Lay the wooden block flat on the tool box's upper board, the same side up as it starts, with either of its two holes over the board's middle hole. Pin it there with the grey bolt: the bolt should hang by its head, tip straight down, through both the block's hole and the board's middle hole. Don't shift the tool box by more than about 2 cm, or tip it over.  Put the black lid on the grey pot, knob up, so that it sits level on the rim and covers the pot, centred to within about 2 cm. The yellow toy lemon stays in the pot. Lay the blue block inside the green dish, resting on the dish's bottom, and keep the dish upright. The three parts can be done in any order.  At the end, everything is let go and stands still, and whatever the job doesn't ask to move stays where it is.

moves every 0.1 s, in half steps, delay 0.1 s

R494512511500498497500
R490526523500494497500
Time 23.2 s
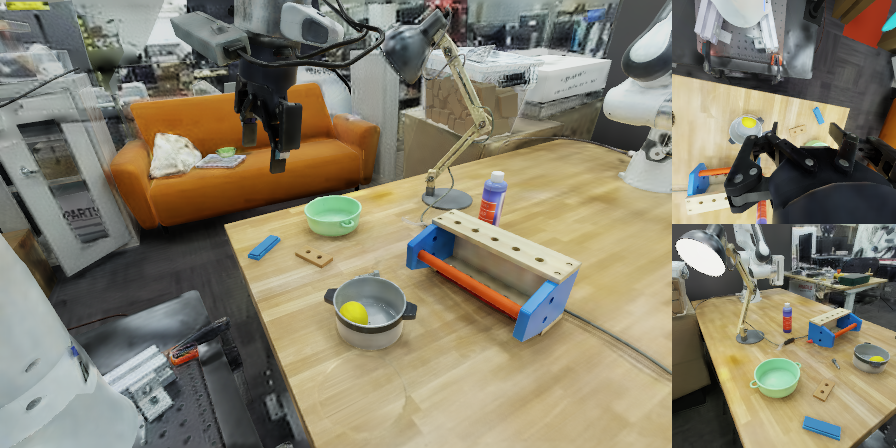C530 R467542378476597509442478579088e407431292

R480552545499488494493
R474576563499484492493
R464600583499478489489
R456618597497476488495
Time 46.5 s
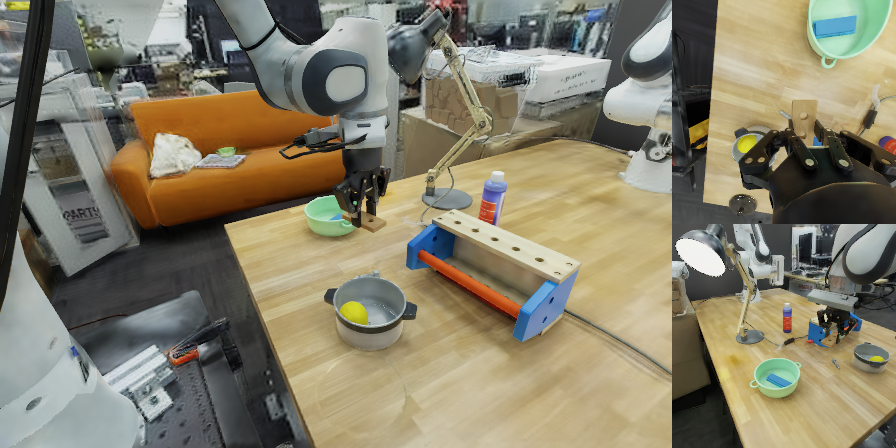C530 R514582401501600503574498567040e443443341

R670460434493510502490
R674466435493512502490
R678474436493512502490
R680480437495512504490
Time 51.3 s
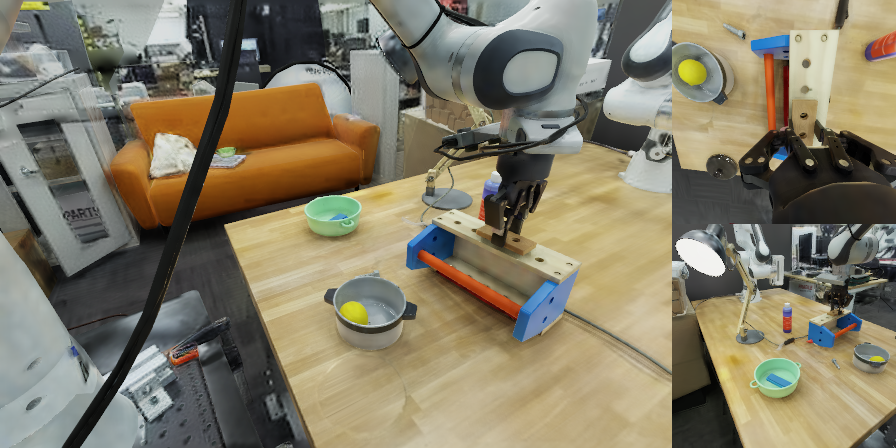C530 R567582378499600500583501556040e469460344

R500506503
R502506504
R504504505
R504504505
R504504505
R504504505
R504504505
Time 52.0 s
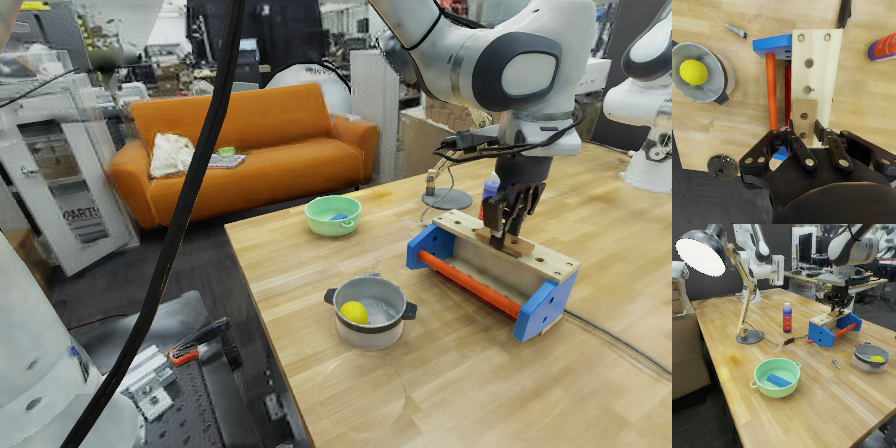C530 R567583378499600500583501556040e469460344

R504504505
R503502502
hold
hold
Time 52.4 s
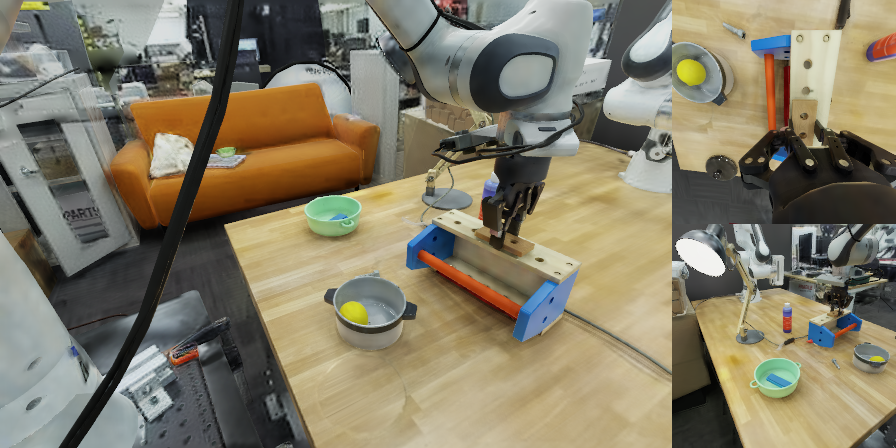C530 R567583379500600500583500556040e469460344

hold
R502502501500502500528
R502502501500502500528
R502502501500500500528
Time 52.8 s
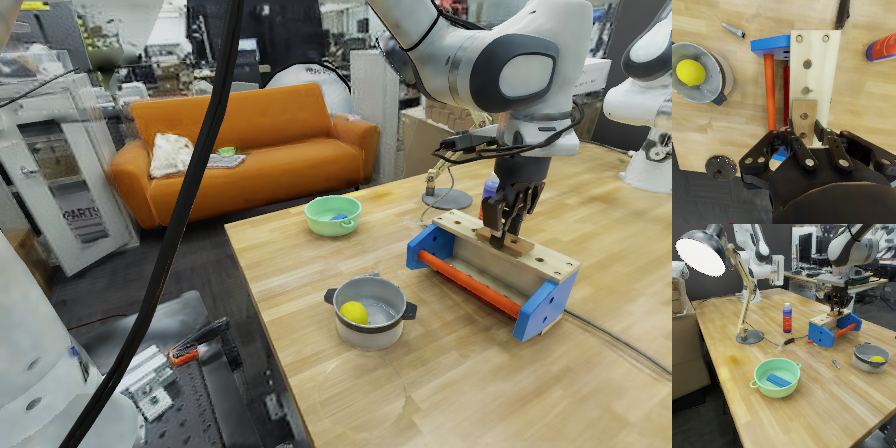C530 R567583379500600500583500556047e469460344

R503502500500500500521
R501502498500500500512
hold
hold
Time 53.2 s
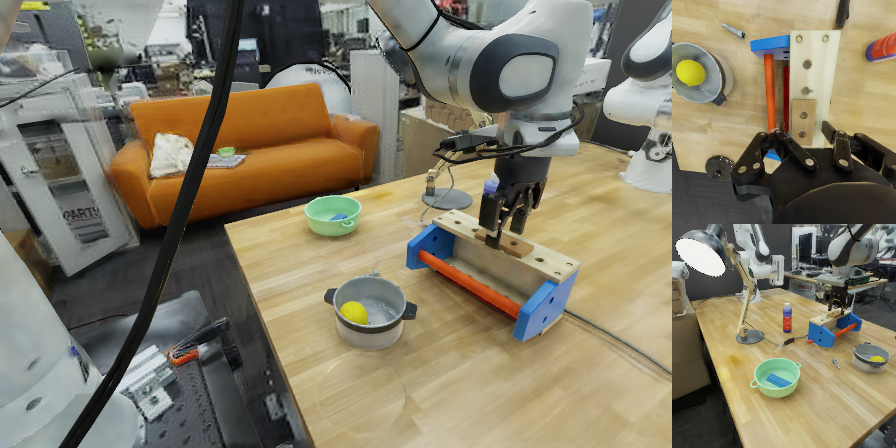C530 R567583379500600500583500556067e469460344

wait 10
R500482503
R500464500
R494446472500496500500
R486428443500492500500
R468442394499486502500
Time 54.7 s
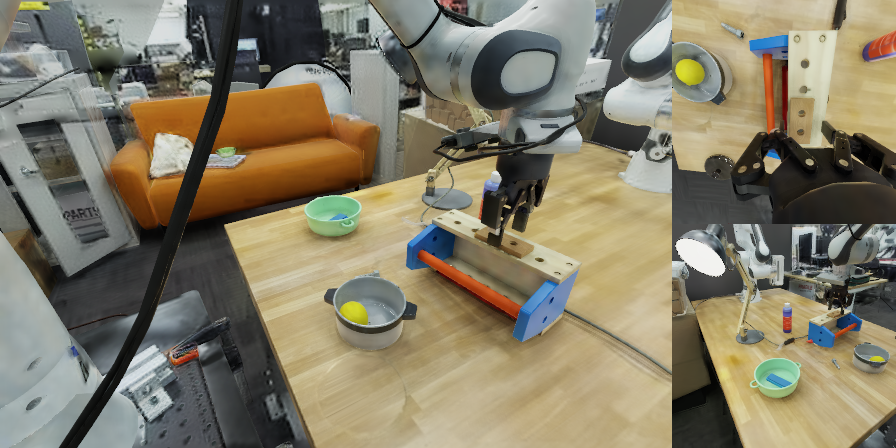C530 R569580378501600501582498557067e468458342

R451462354498480503500
R440490332498476503500
R435510326496474502500
R433524332497474500500
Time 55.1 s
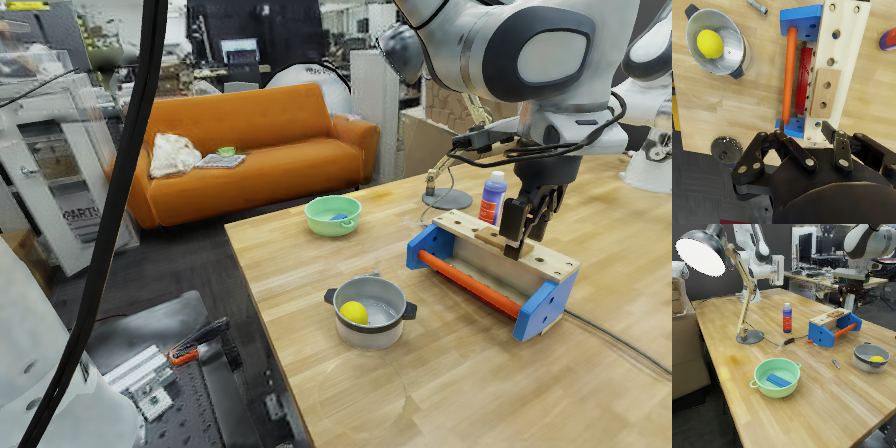C530 R565578356500600501577499564067e466451335

R433528338497472500500
R435528342498472499494
R438528344500472500494
R442526346500472500495
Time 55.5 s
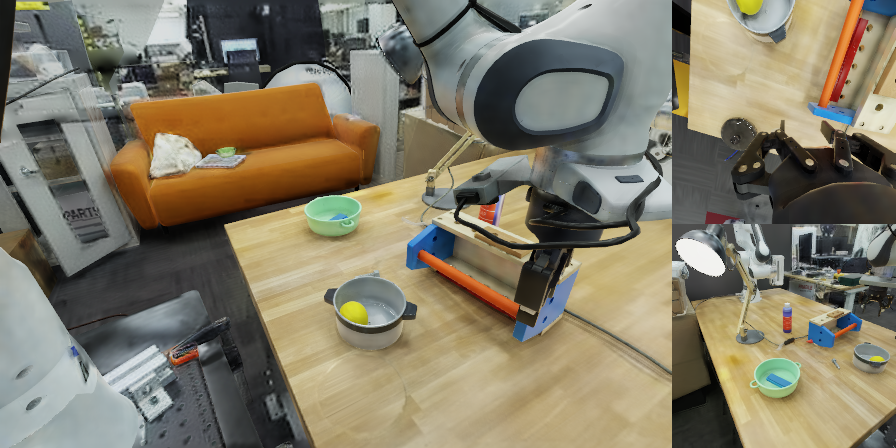C530 R559584335500600500569500572063e465448327

R443526348500472500500
R447526353501474498500
R449528357503474500500
R453528371503476500500
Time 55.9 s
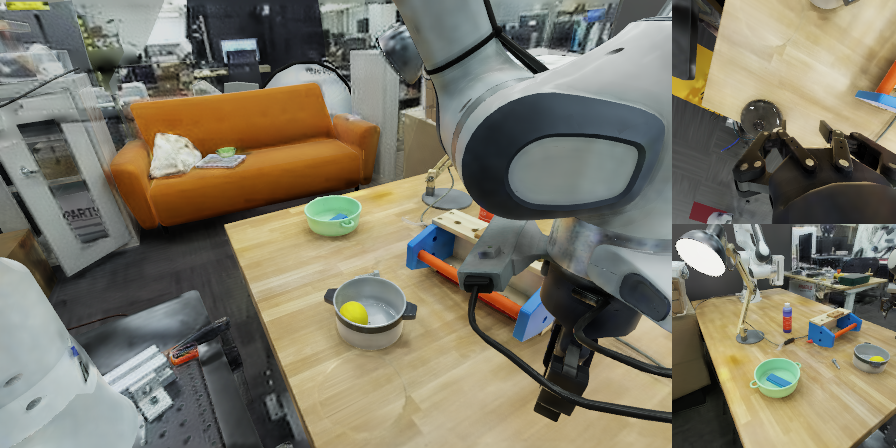C530 R551592307499600498558502582061e467446319

R459528383504478498500
R470526408504480498500
R477528429501484498500
R487526457501488498500
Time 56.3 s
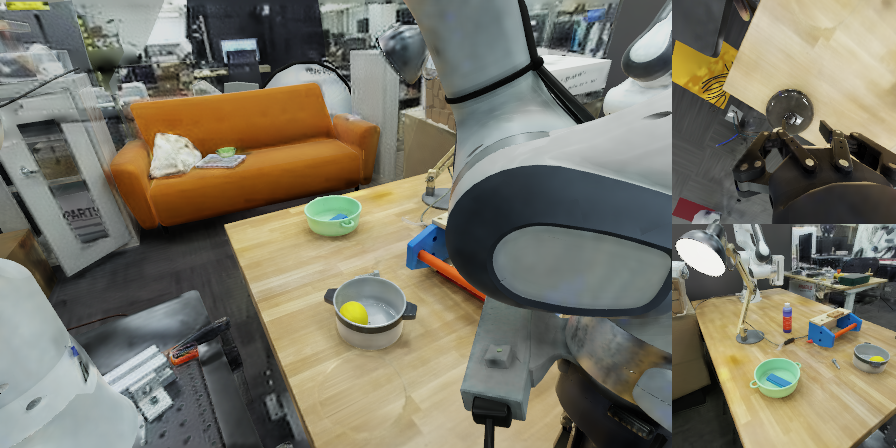C530 R545596289499600500550500587061e469447312

R494526478500490500500
R499520494500494500500
R503512500
R504504501
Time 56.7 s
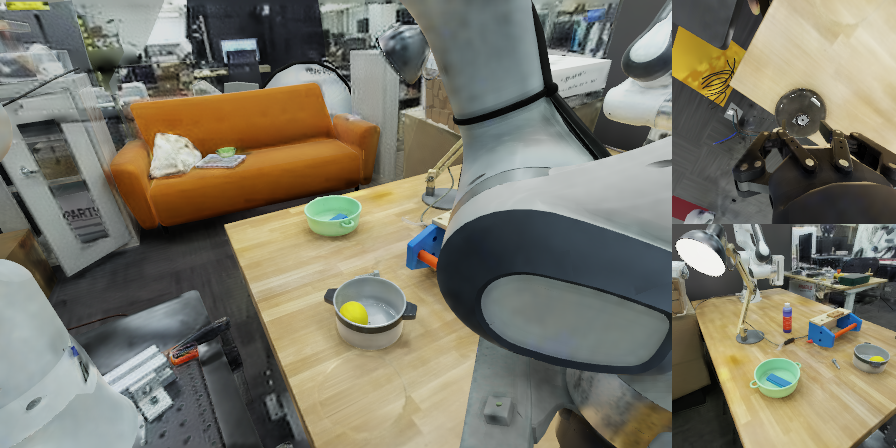C530 R543600287499600500547501588061e471448310

R506500499
R507498498
R507498498
R506498499
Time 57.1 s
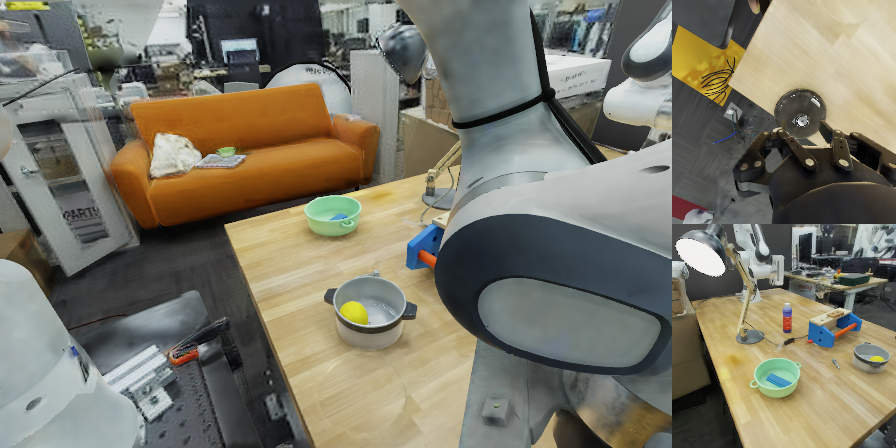C530 R544600287499600500546500589061e472448311

R504498498
hold
hold
hold
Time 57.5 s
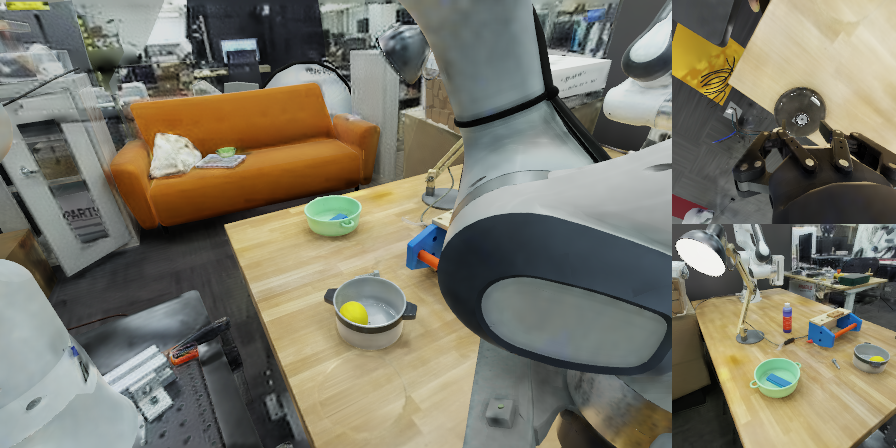C530 R544600286500600500546500589061e472449311

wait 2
R503510502
R509520505
R509534505
R510546503
R507550500
R504548498
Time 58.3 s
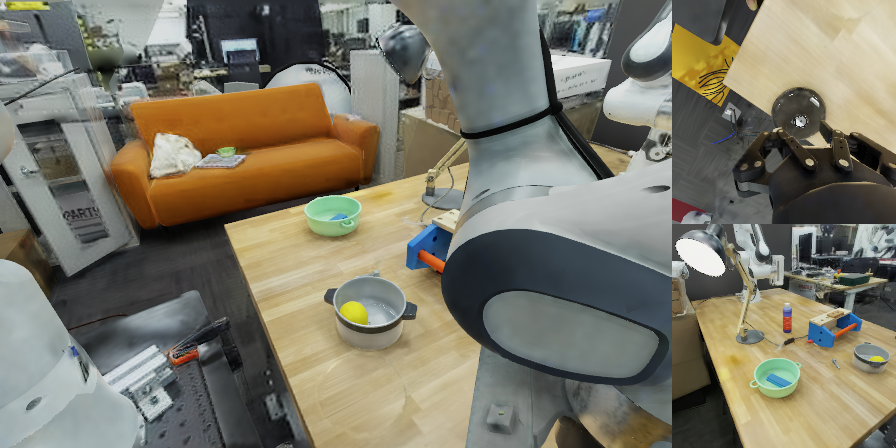C530 R545604287499600501546500589061e475451311

R502538497
R501526498
R503512500500498497491
R503504500500498497491
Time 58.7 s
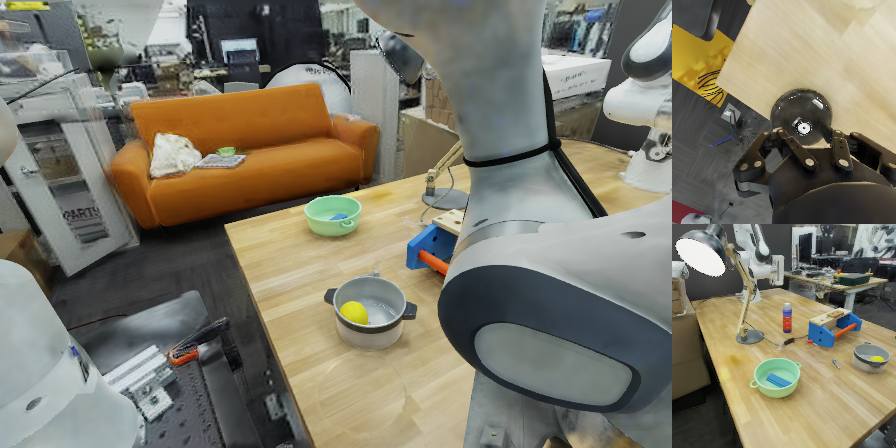C530 R545609287499600500546501589058e478454311

R503500500500500497487
R503498500500500497493
R502498501500500497495
hold
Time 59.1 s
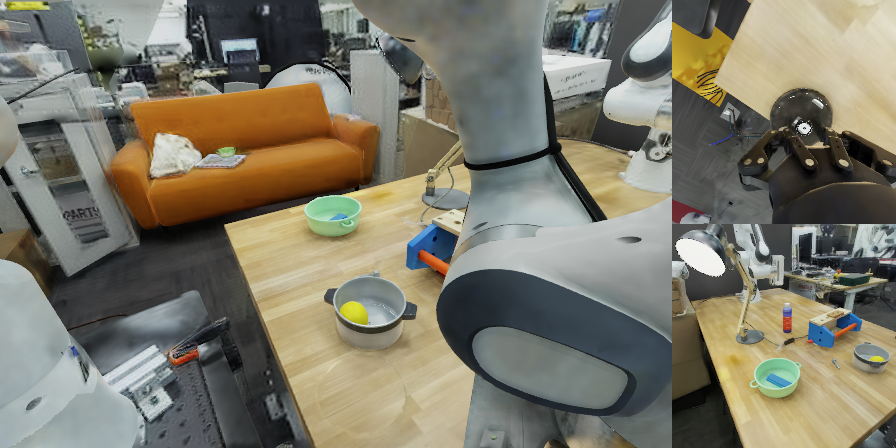C530 R545609287499600500546500589044e478454311

hold
hold
hold
R496500499
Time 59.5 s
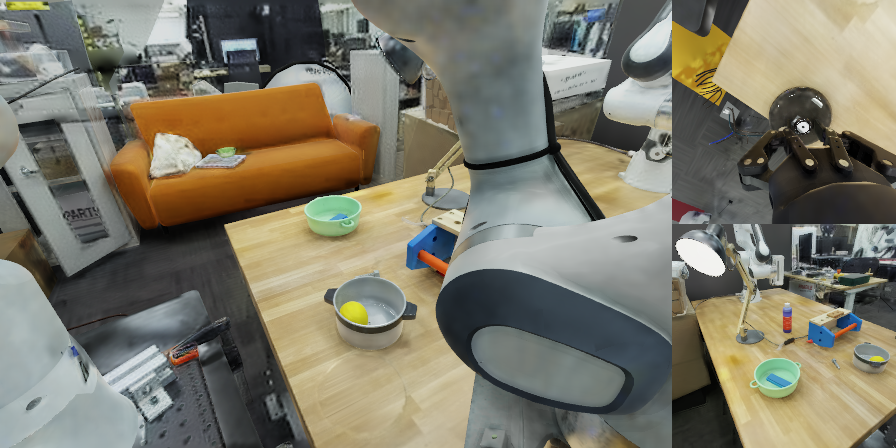C530 R545610287500600500546500589044e478454310

R496500499
R496500499
R497498500499500502460
R499498502500500500460
R499498502500500500460
R499498502500500500468
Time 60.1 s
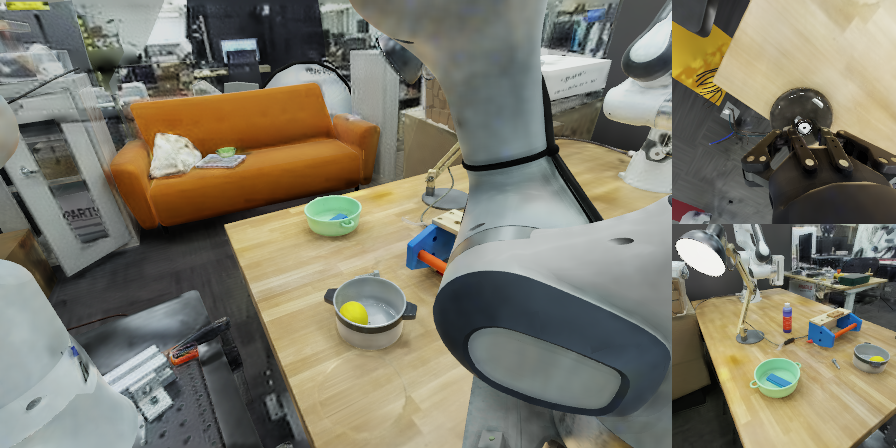C530 R545610287500600500546500589031e478454310

R499498502500500500469
R499498502500500500469
R499498502500500500469
hold
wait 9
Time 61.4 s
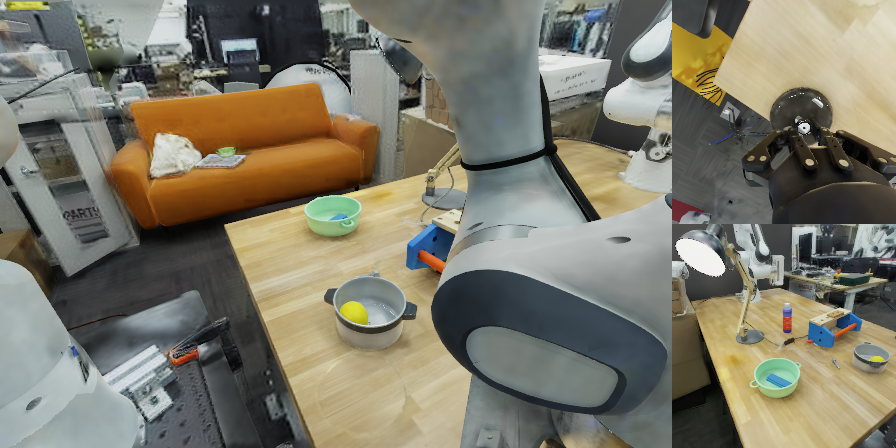C530 R545609287500600500546500589031e478454311

hold
R501480498
R501462498
R492430514499490502490
R480404530500478503490
R454398573501464506490
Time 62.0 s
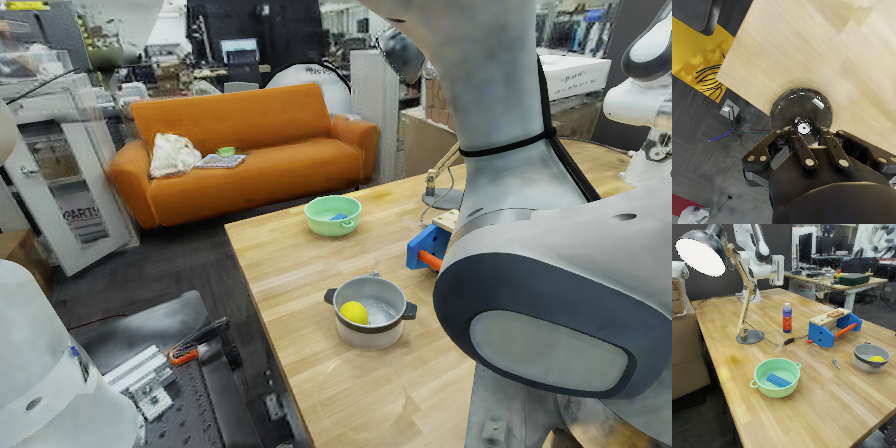C530 R546603288502600499541500591031e473450311

R431400609502454504490
R413420635502448504490
R402440647501444506490
R399460647501444506490
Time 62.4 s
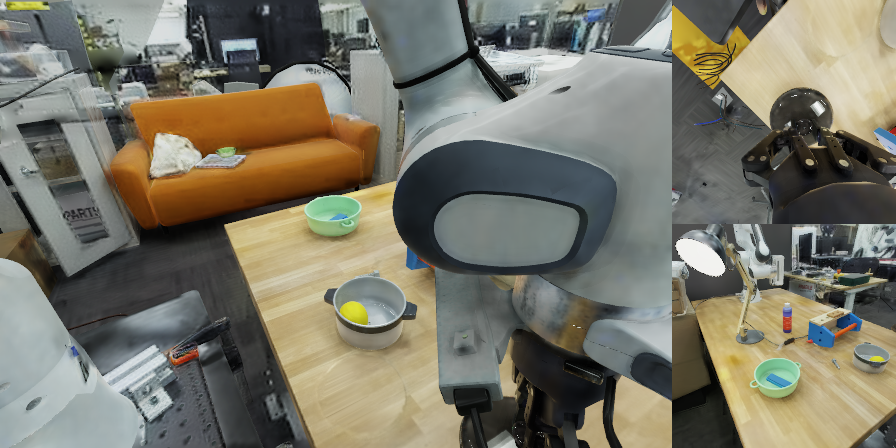C530 R538591307502600500517500599031e460441313

R403470645499444504490
R409476644500444503490
R415478644499444502490
R420480643498444499490
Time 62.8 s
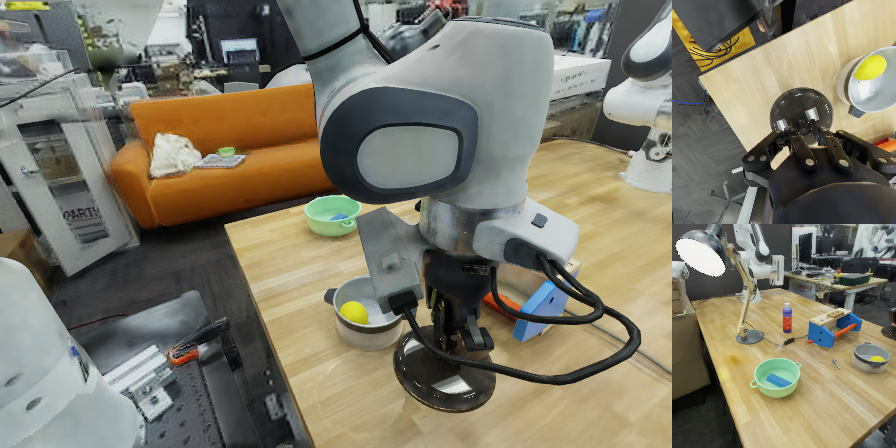C530 R523588331500600501486499599031e450436316

R423482643498444499490
R431488632498450499490
R440496620498454499490
R455508594498462499490
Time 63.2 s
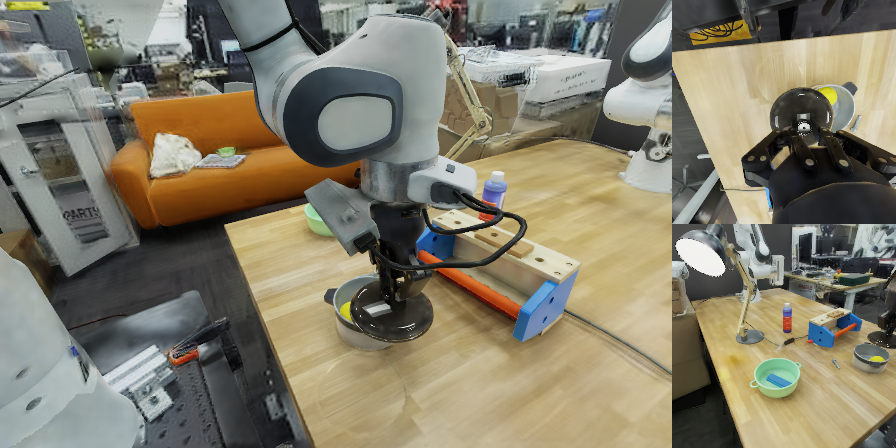C530 R511586353500600501459499591031e444434318

R468520574498468499490
R487528543498478499490
R500538523498486499490
R510538507498492499490
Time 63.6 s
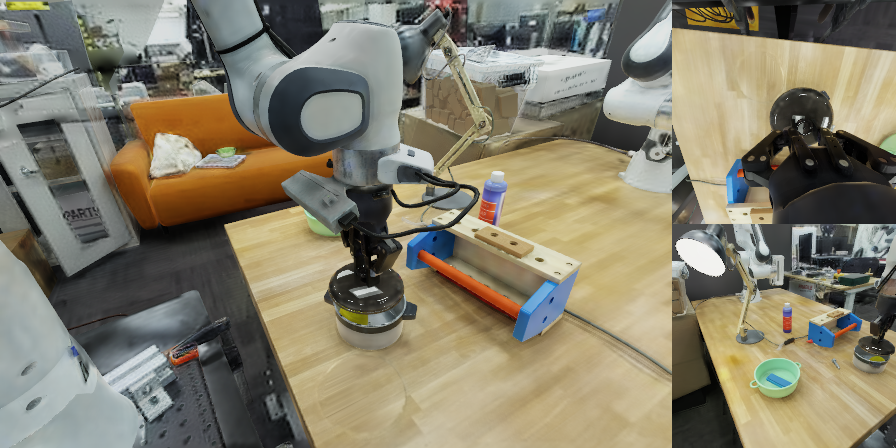C530 R505588363500600501448499585031e443435321

R513536503
R513530503
R512524504
R514518505
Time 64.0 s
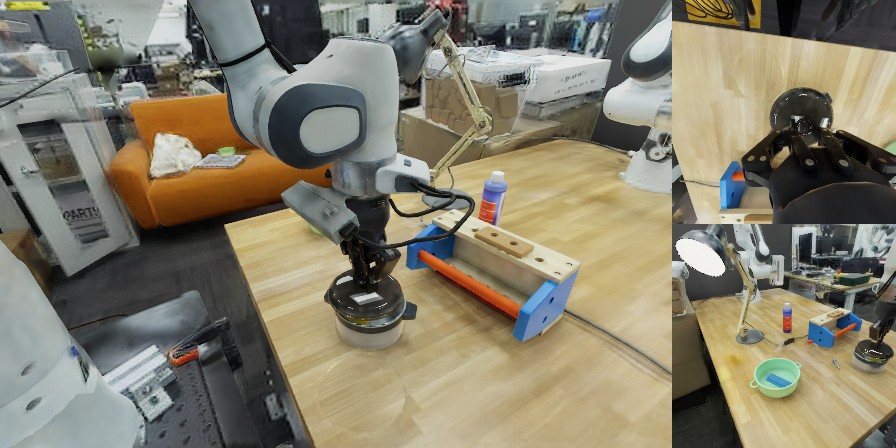C530 R505591362500600501446500584031e445436323

R514514505
R514512505
R514512505
R514510505
R514510505
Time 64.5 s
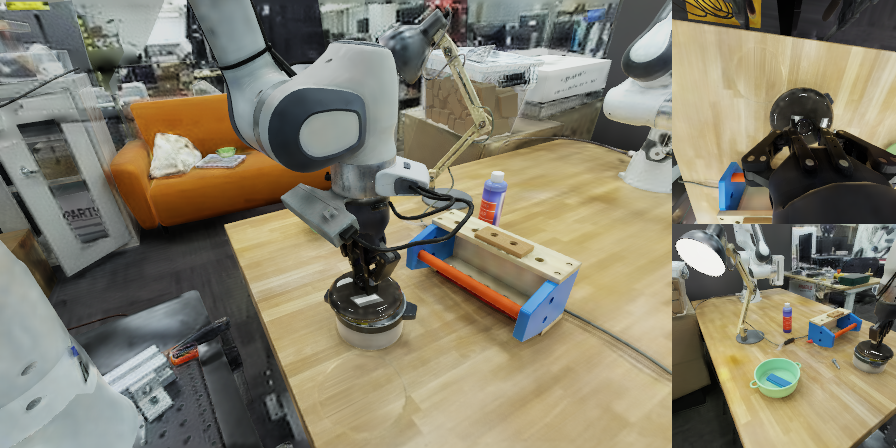C530 R505592363501600501446500584031e446436324

R512508504
R509506502
R504504501
hold
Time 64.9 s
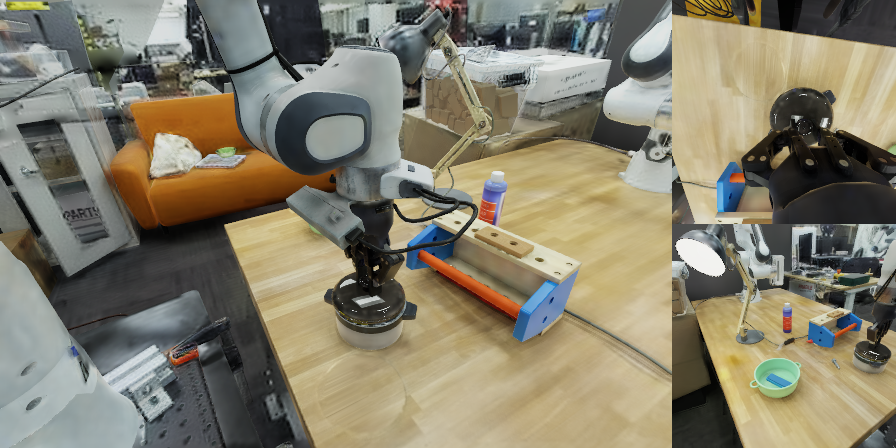C530 R507593363500600501446500584031e447437325

hold
R497496500
R498496499
R498496499
R498496499
R498496499
R498496499
R498496499
R498496499
R498496499
R498496499
R498496499
R497498498
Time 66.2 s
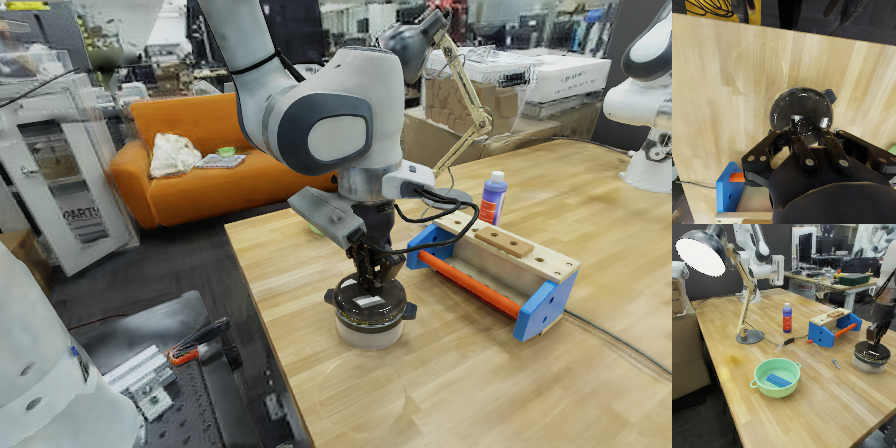C530 R507593363500600501446500584031e448437325

R497498498
R495500496
R497500498
hold
hold
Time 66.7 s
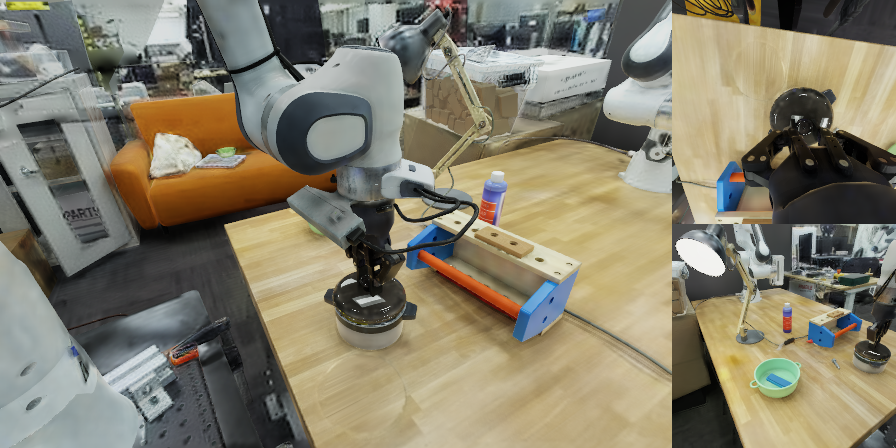C530 R507593363500600501446500584031e447437325

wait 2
R498502499
R498504499
R500504500
R500506500
R502506501
R502508501
R502508501
R502510501
R502510501
R503510502
R503510502500500500529
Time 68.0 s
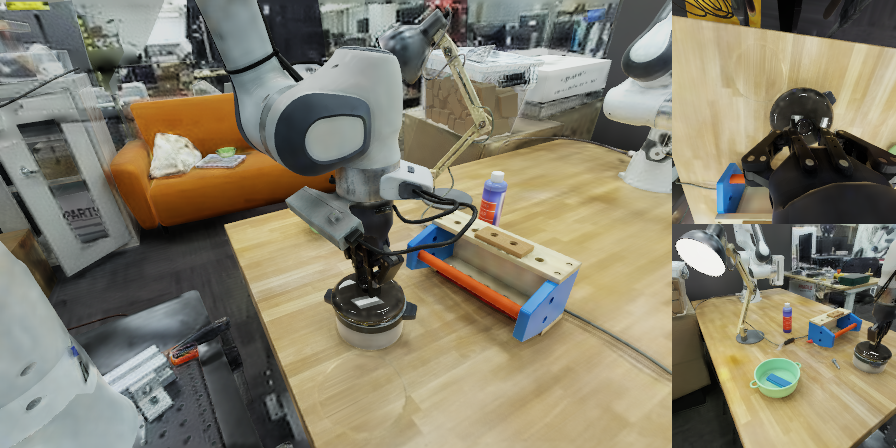C530 R506593363500600501446500584031e447437325

R503510502500500500529
R503510502500500500529
R503510502500500500521
R505508504500500500513
